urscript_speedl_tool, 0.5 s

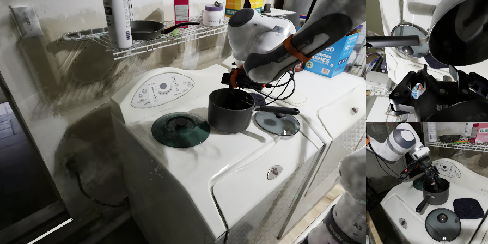R 276 399 800, 35 82 44, -85 9 51, 61. Camera 567, 0 58 81, 100 -1 0

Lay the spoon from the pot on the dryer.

speedl(in_tool([-0.012, 0.082, -0.025, 0.08, -0.26, 0.00]), a=5)
rq_move(76)
